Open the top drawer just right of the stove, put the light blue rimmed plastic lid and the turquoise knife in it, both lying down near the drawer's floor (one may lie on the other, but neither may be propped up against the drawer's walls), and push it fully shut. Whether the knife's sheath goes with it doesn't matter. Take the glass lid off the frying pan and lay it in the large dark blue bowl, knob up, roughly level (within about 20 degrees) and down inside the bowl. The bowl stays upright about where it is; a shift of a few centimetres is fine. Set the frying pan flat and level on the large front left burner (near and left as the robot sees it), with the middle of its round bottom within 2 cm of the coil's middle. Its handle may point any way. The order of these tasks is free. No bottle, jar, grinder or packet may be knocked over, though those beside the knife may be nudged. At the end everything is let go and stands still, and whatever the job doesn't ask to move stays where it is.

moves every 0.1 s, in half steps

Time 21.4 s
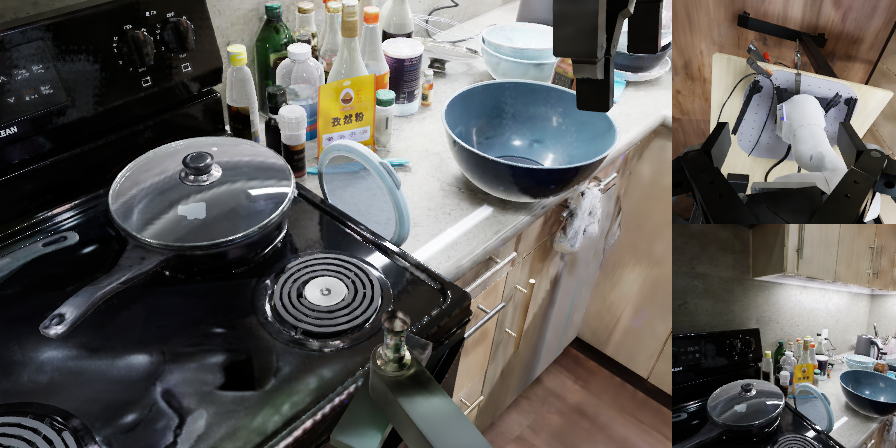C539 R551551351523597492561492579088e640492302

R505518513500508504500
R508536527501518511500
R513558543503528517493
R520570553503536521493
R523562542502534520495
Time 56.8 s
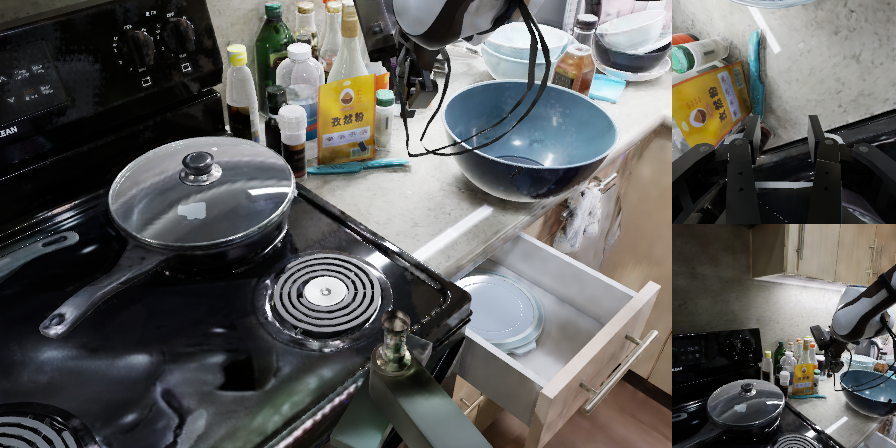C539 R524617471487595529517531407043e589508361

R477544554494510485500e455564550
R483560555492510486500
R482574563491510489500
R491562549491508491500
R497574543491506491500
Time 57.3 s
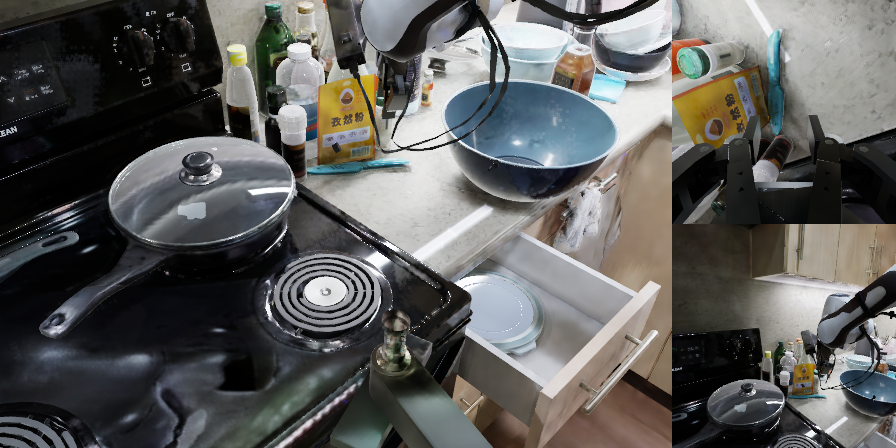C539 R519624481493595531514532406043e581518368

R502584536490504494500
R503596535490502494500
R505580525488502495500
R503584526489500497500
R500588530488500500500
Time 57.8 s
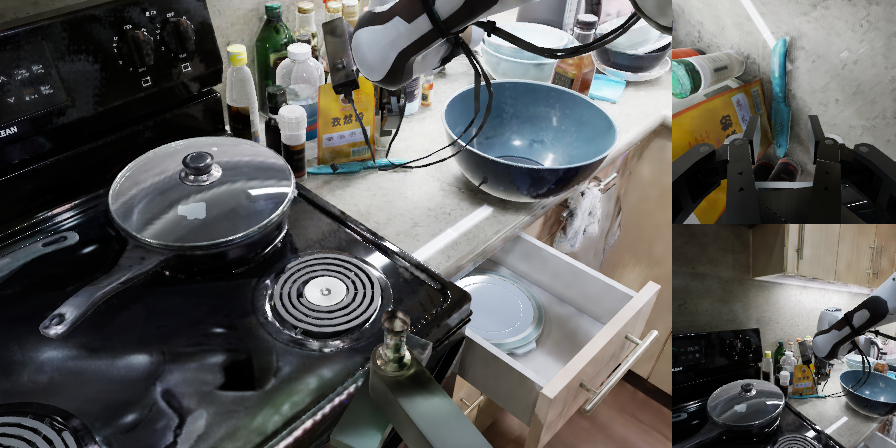C539 R519637488497595531514531406043e577529374

R500578525488500500500
R500586530488500500500
R497590531488498500500
R498578524487498501500
R498578522487498501500
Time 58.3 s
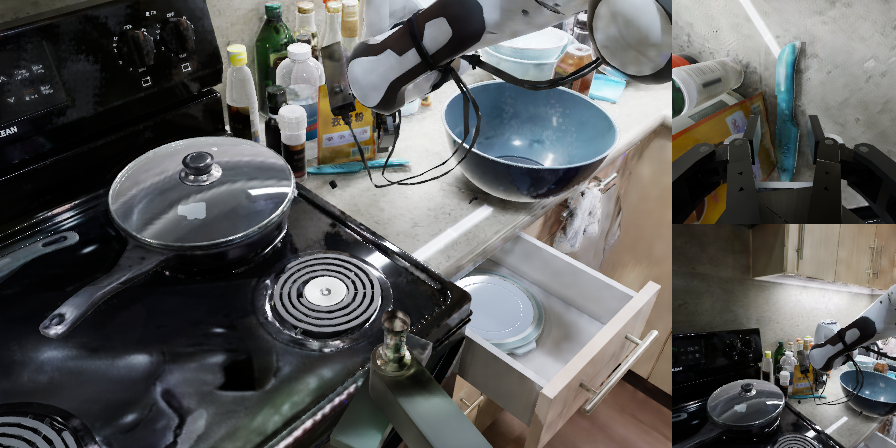C539 R519649494498595532514532406043e576541380

R499570519487498501500
R500556512485496502500
R500552509485496502500
R501548506485496502500
R502546503485496502500
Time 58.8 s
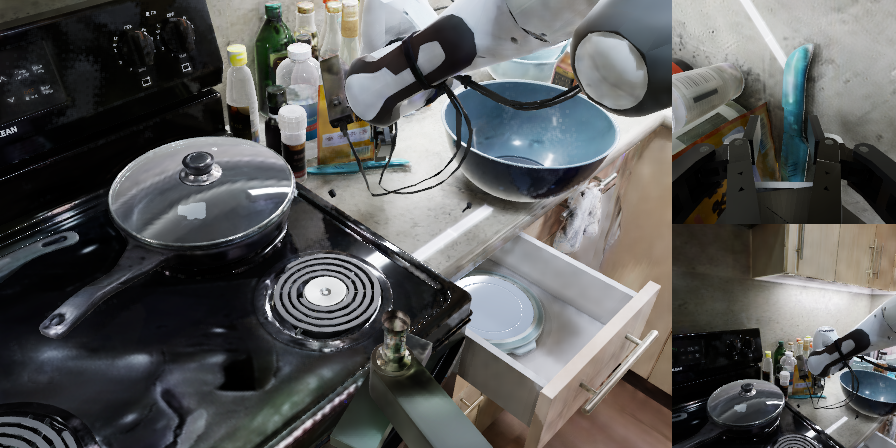C539 R518656499498595531514531406043e576550384

R503540496485496502500
R503538494485496502500
R503536494485496502500
R505536493485496502500
R506538494485496502500
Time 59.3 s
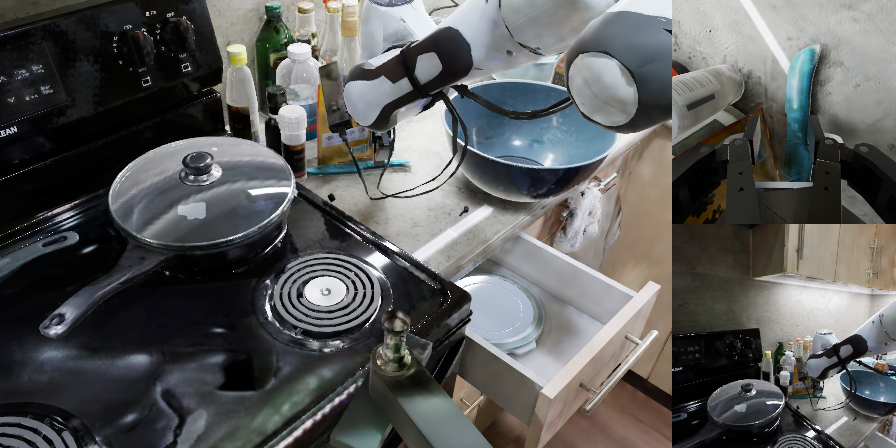C539 R518659500498595531514531406043e576554386

R506540494485496502500
R505536493485496502500
R504530491485496502500
R505524488485496502500
R506522485485496502500
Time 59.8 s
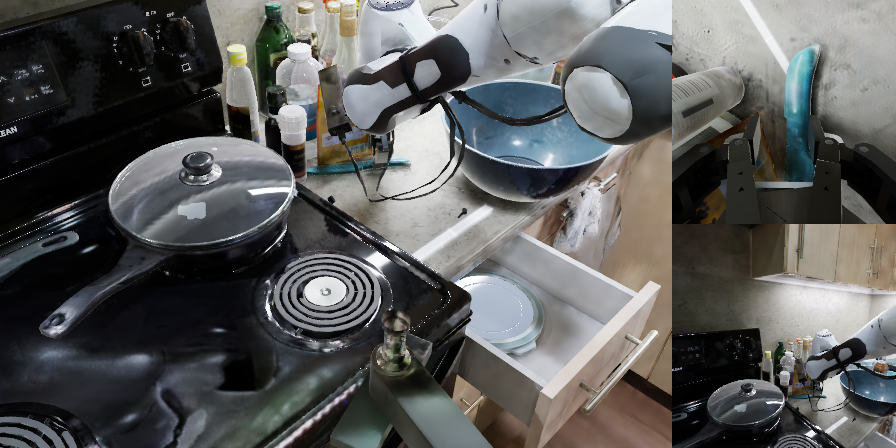C539 R518661502498595531515531406043e576558387

R507522484485496502500
R507522484485496502500
R507518487488496502500
R505512493492498502500
R502506495
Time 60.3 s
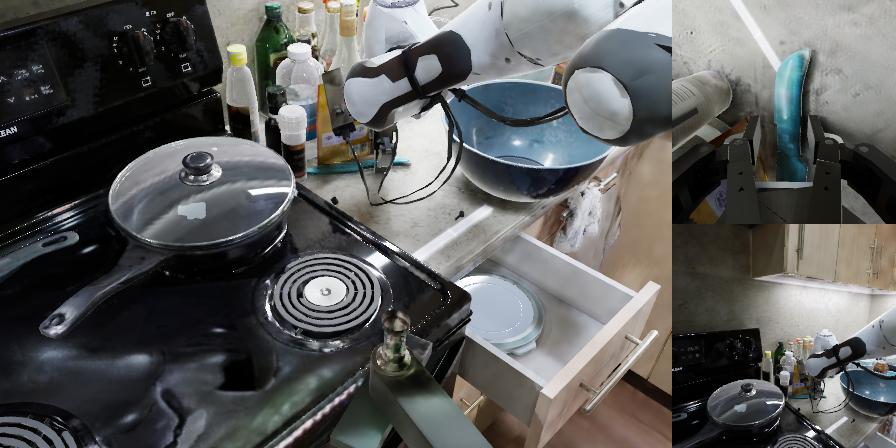C539 R519663500497597525515525405043e577559388

R500504496
R500504496
R500504496
R500504496
R500504496
R500504496
R500504496
R500504496
R500504496
R500504496
R500504496499500498460
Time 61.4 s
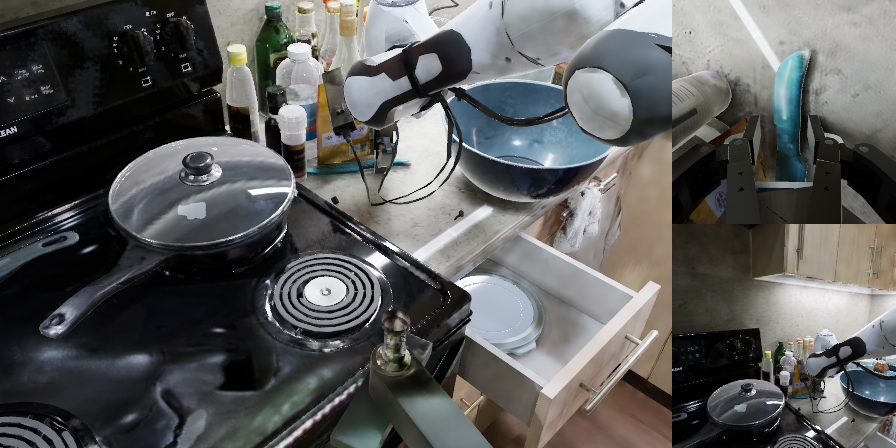C539 R519663500496597525516525404041e577559388

R500504496499500498460
R501504497501500497461
R503502501502500499470
R504502503502500499477
R504502503502500499477
R504502503502500499477
R504502503
R504502503
R504502503
R504502503
R511496499502502499490
R519492496503506501490
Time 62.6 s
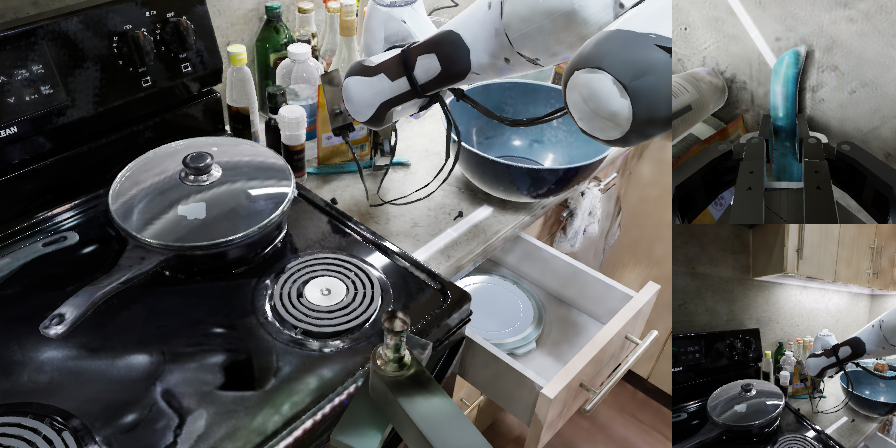C539 R518663499497597524516524404023e577559388

R525488495504506500490
R530486492504508500490
R529482479503502501490
R527478467500494500490
R522476458499488498490
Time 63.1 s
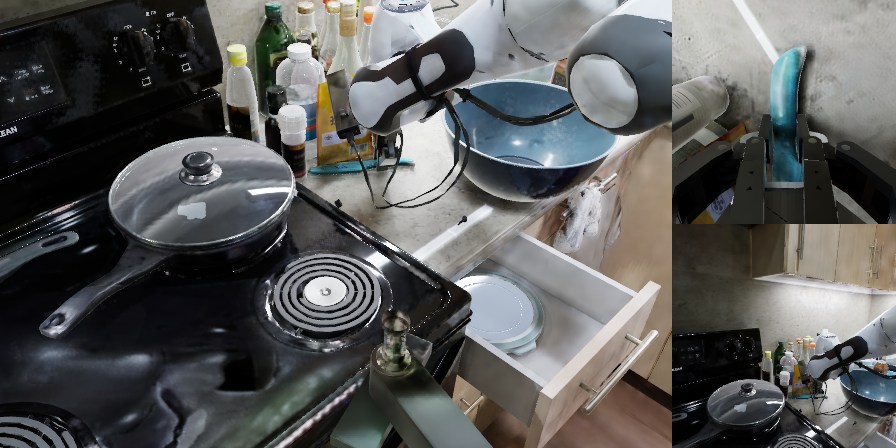C539 R520663499496596527516527405023e577555387

R518474454497486499490
R513472454497486499490
R509472463498488501490
R506470465498488501490
R505470468498488501490
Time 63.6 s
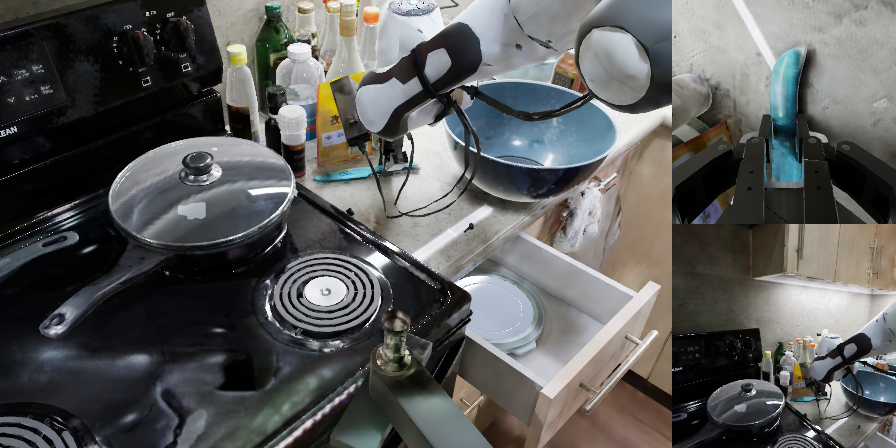C539 R522663495495596526523527406023e577549385

R504468466498486501490
R502466467499486503490
R503466473499490503490
R503466480499492503490
R503466485
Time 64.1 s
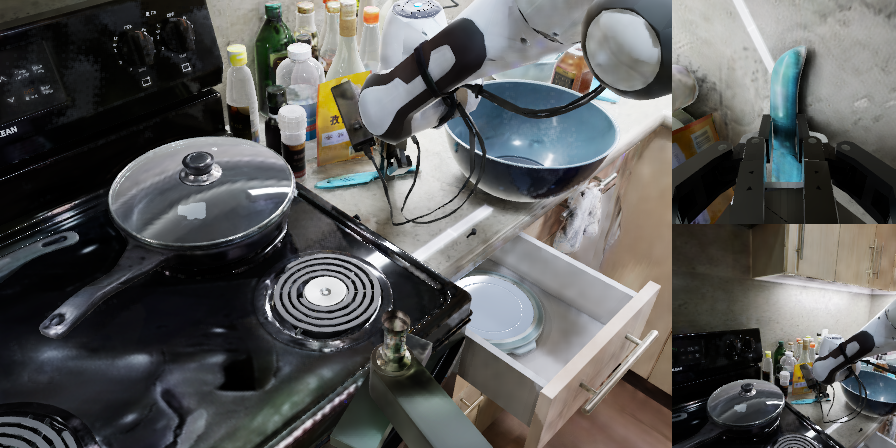C539 R522663491494597525527526407023e578546384

R501466490
R501466493
R501466493
R502468495
R503474496
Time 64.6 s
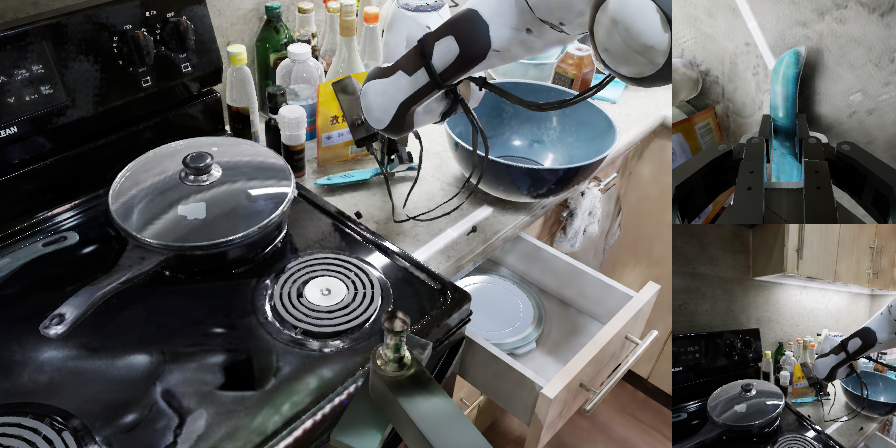C539 R522660490492596525528526408023e579543384

R503486498
R502496499
R501504502
R499508503
R498506505
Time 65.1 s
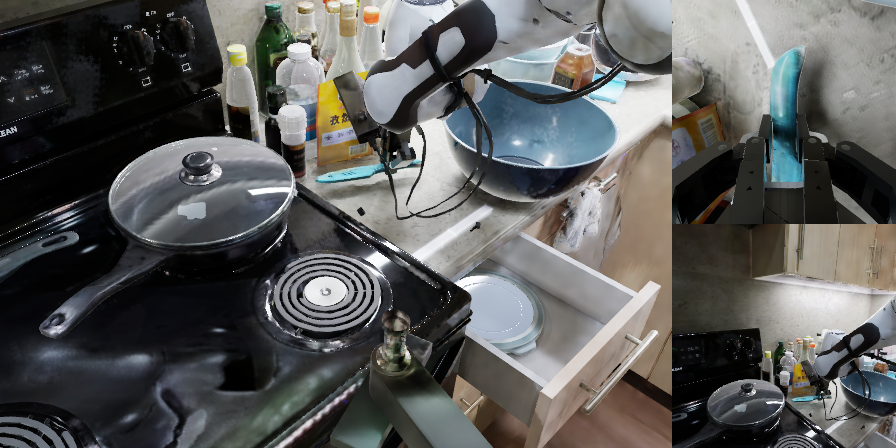C539 R523659489492597525529526408023e579541384

R498504505
R497504506
R497504506
R498504505
R497504506
R498504505
R498504505
R497502506
R497500506
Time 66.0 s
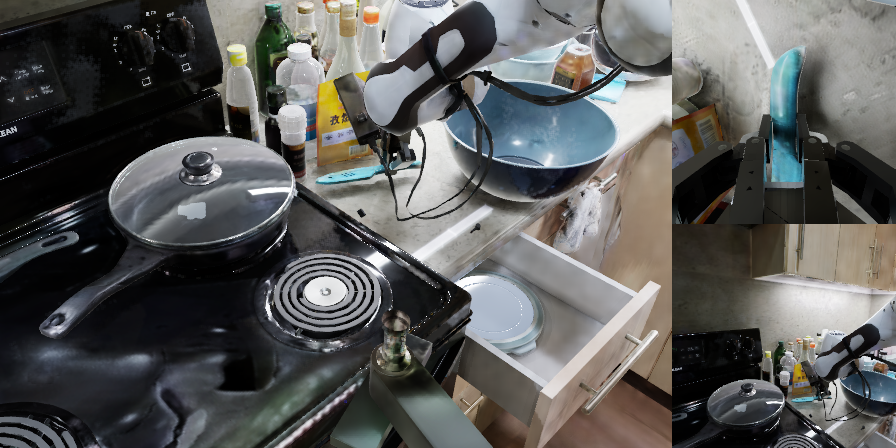C539 R523659490492596525529526408023e579541384

R498500505
hold
hold
hold
hold
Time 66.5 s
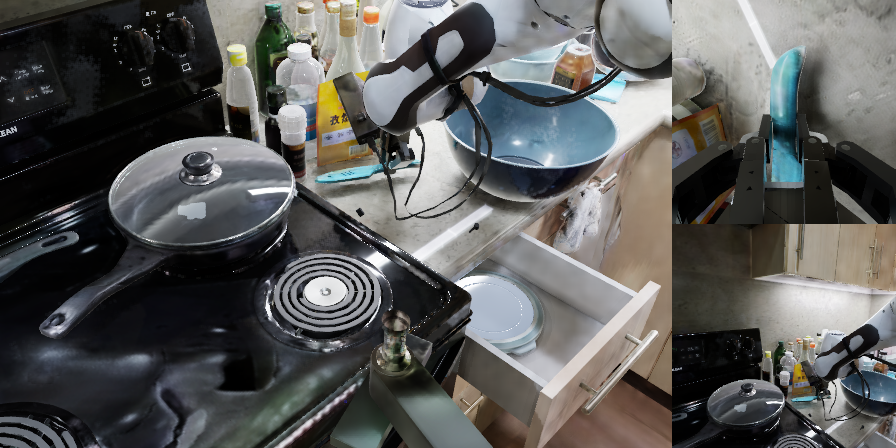C539 R522659490492596526529527408023e579541384

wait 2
R501472493500496500490
R501444486502488499490
R503410477503482501490
R506386465503476501490
R510368444501472502490
R512360427500472500490
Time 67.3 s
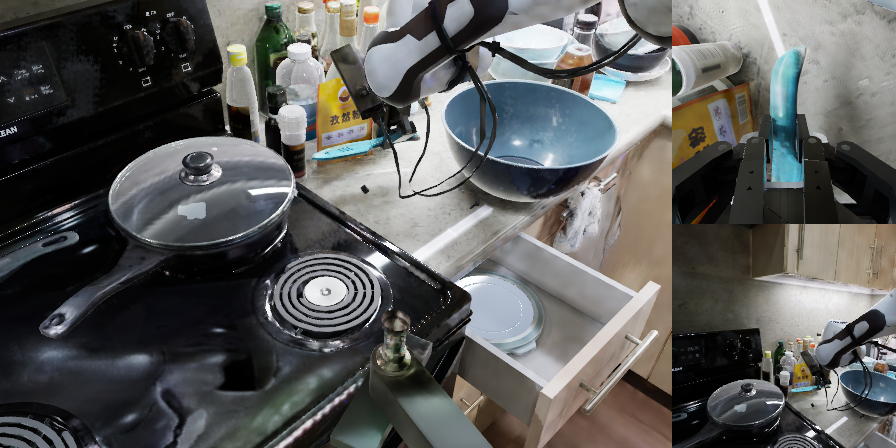C539 R521644491489595529537531412023e582533381

R520358404498470501490
R525360385498468501490
R528402398496474500490
R544434393498476501490
R558462390498476501490
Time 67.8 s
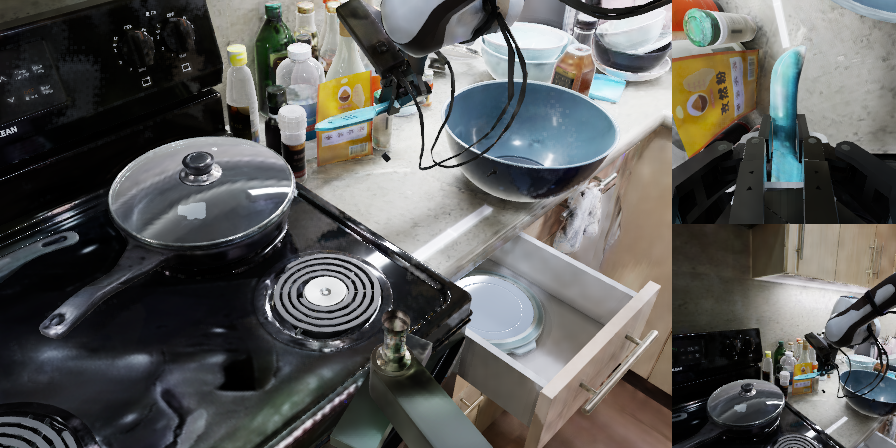C539 R522623480483594529548533419023e589515371

R564472384502476503490
R556478403502480503490
R555478398503480505490
R558478394504480507490
R565480386504480507490
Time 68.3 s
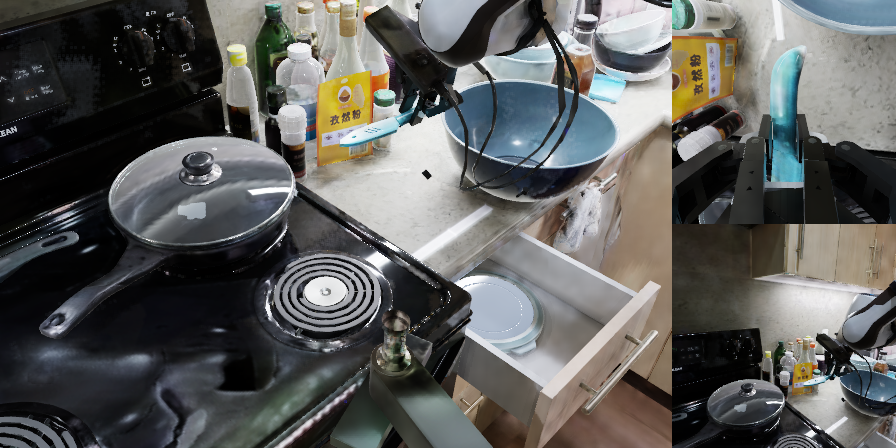C539 R529621468478593529556536425023e597505364

R557482402503484505490
R561480400504482507490
R563480399506482506490
R569480390507480508490
R562482406506484506490
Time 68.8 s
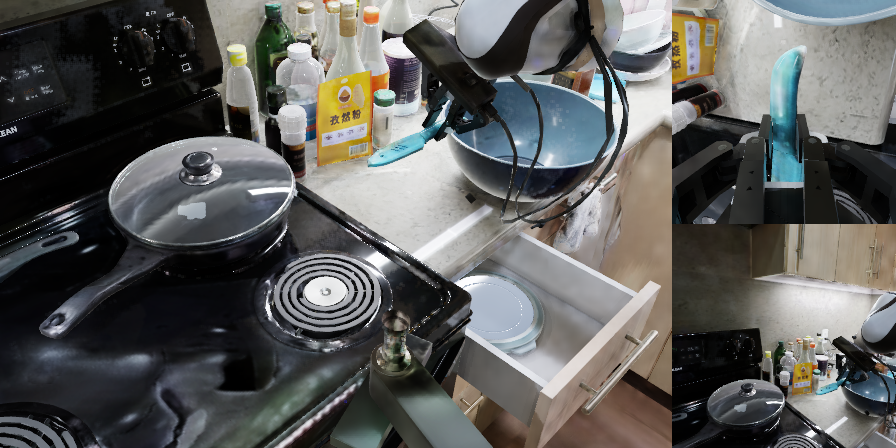C539 R537620454472591529561540432023e605498356

R564480405507484505490
R568480405509482504490
R573480397509480504490
R566482413508484502490
R570480413510484501490
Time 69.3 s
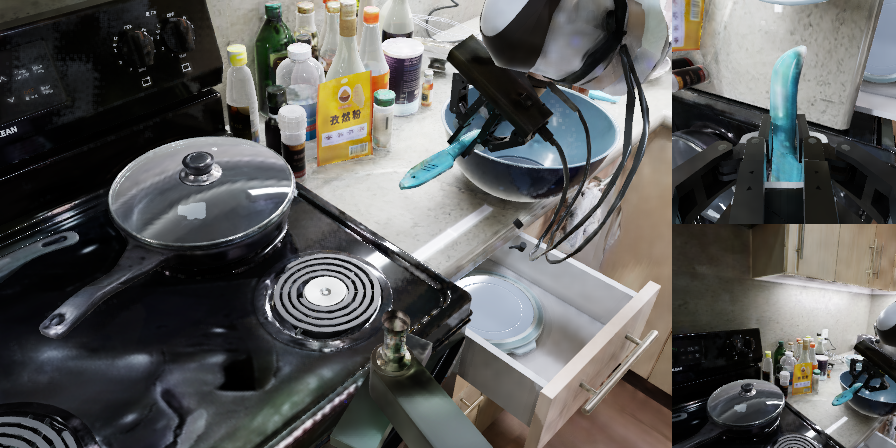C539 R544618441465589528566545439023e610493345

R573482409510484501490
R578484402511482503490
R568484416510486501490
R570492415510486501490
R573500413508486502490
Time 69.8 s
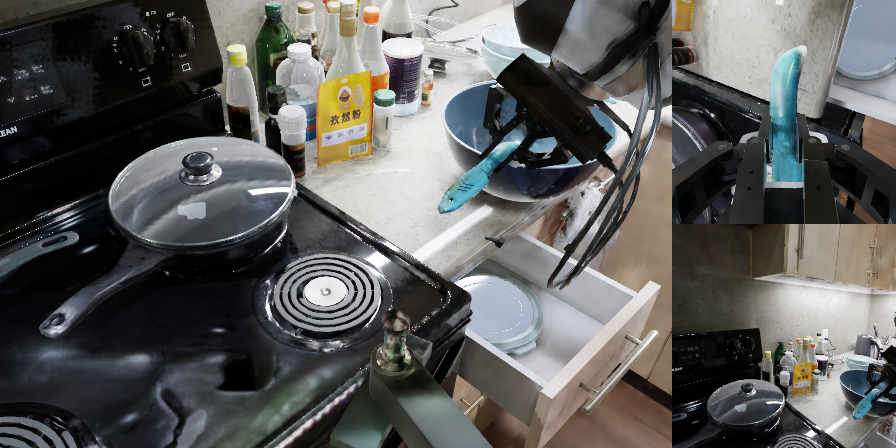C539 R553618429461587529570549447023e615490335

R582508409508484502490
R570506424506488503490
R570518436505490504490
R572532444505492504490
R578548447505494504490
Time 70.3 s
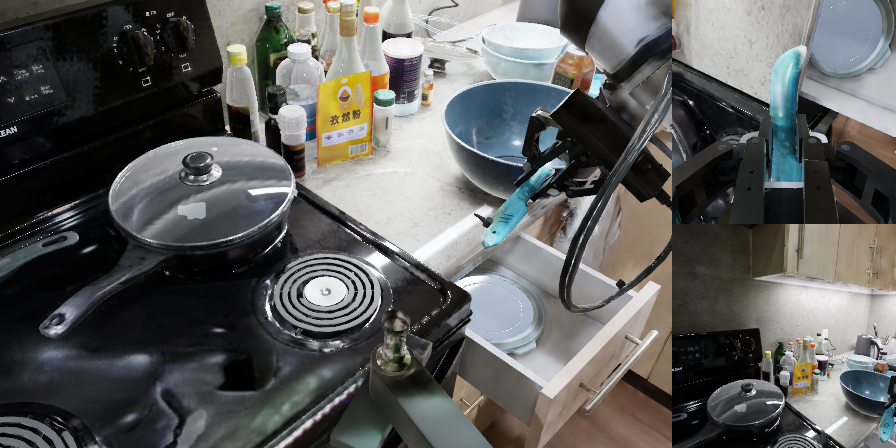C539 R564622420458586529572551453023e618489329

R563540458504494503490
R557550475503498501490
R553564489502502499490
R555580497
R545568502
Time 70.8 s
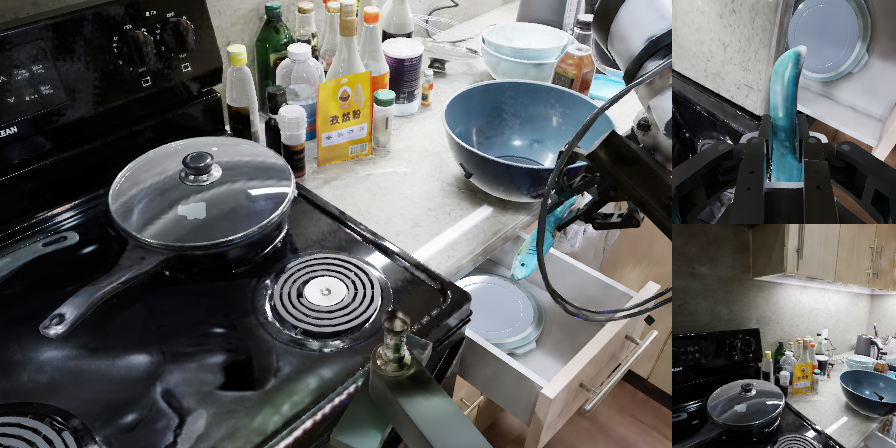C539 R573632417457585529571552453023e617490335

R545572516501506497490
R544576526500508496490
R547586531500510496490
R541572525500508496490
R544576526500510496490
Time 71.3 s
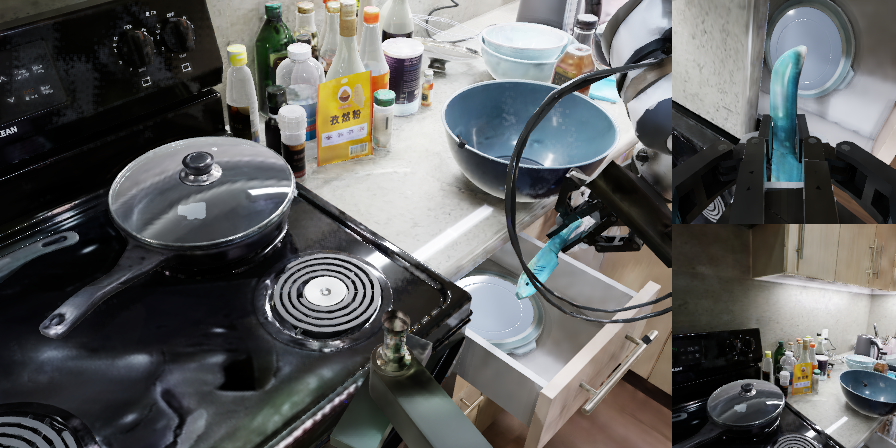C539 R578645421458586530569551450023e612494349

R545580528501510493490
R548586528501510493490
R542572522501508493490
R538578520498508492490
R536584519497510490490
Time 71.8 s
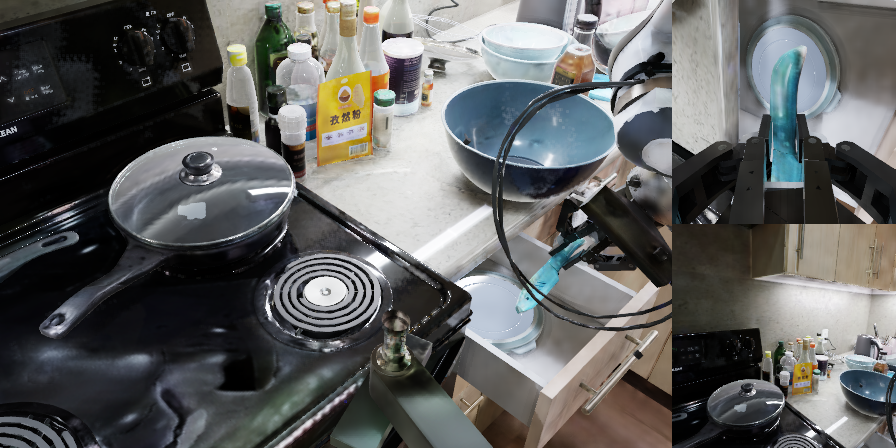C539 R583658426461587531567550445023e607501363

R531590519496510489490
R526600518495510487490
R518606515494510485490
R513602511493508483490
R507600508490508483490
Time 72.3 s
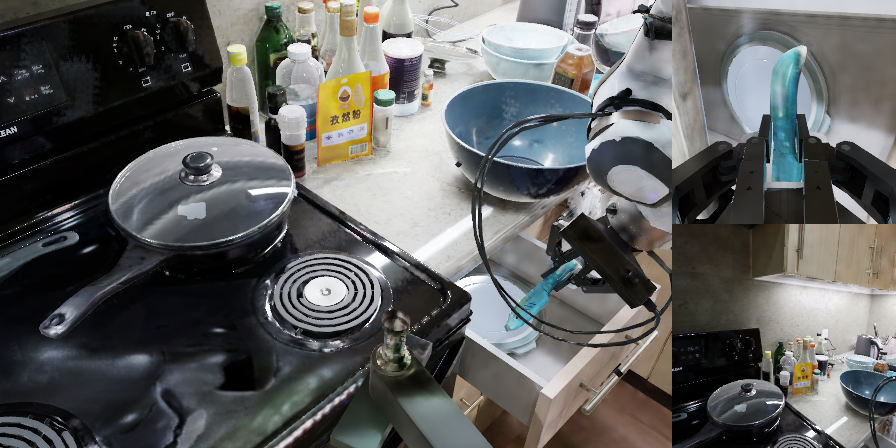C539 R584674430466589529566545440023e600513375

R508592507490506483490
R512580505492508482490
R517556502493508483490
R520546498494508485490
R520536496495508487490
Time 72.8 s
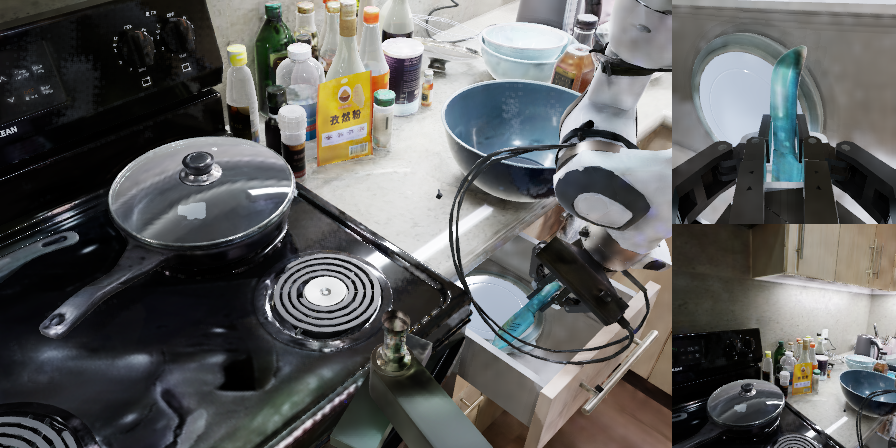C539 R582687432470592526567540437023e594524382

R520530496497508486490
R521522493498506488490
R522520490498506488490
R522518490498506488490
R524518489498506488490
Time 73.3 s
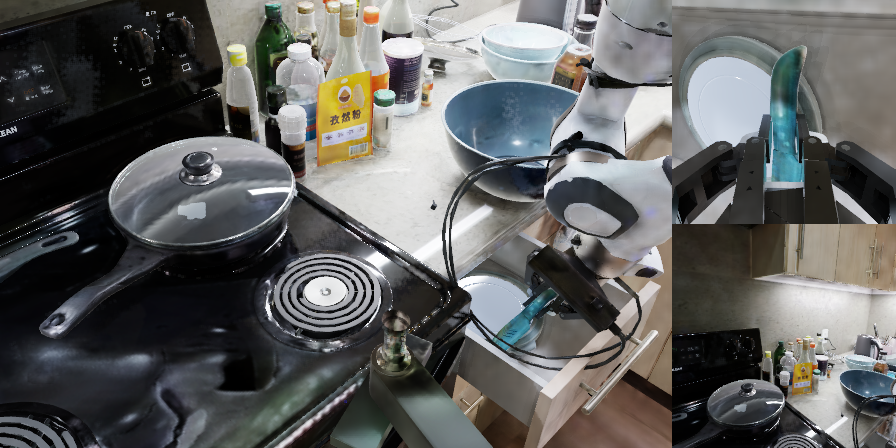C539 R581692433471592525567538437023e591528384

R524518489496506489490e491516505
R524518489496506489490e491516505
R524514489497506490490
R521508488497506490515
R520502487497506490515
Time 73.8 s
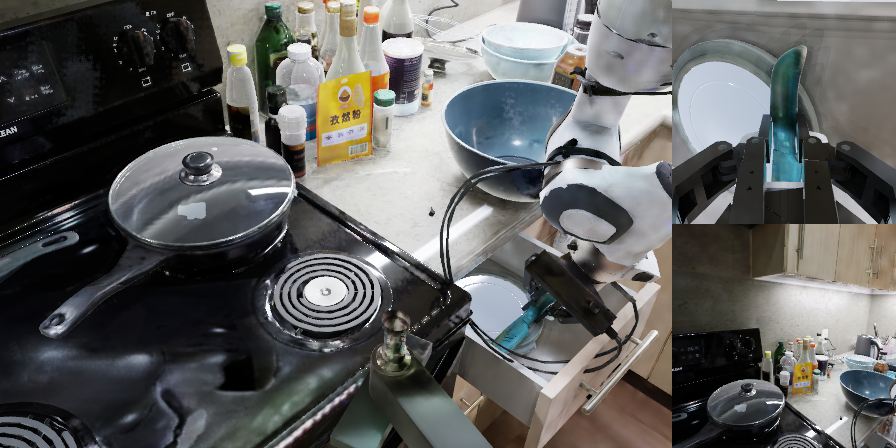C539 R581694433472593525567538436026e590531385

R520500487499506489515
R525502484497504490508
R531504478496504489500
R529504477497504490500
R523504480498502492500
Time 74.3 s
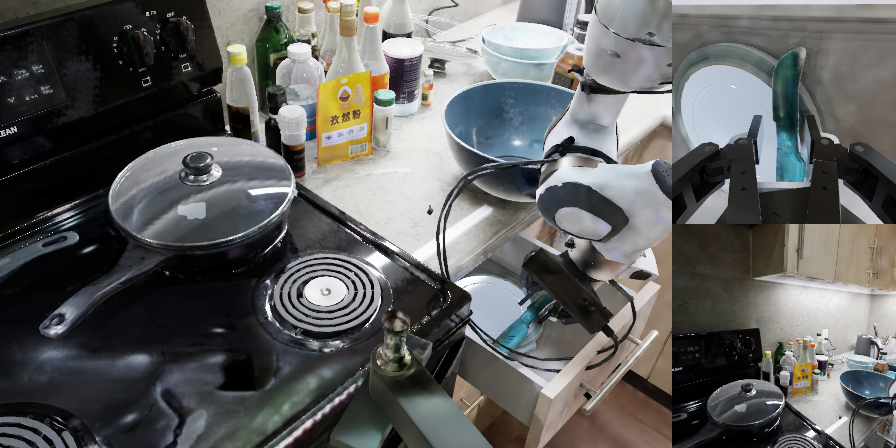C539 R582694434474593526566536435038e590531385

R522504481499500494500
R518502483499498494500
R516502484
R515502485
R503498496
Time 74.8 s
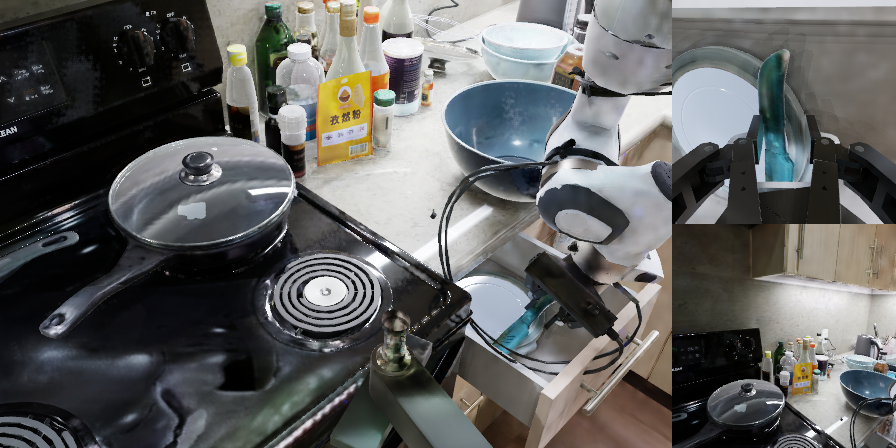C539 R584695432477594525567534434038e589531385

R503498496
R501498497
hold
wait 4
R500468496498502501500
R502440495495504498500
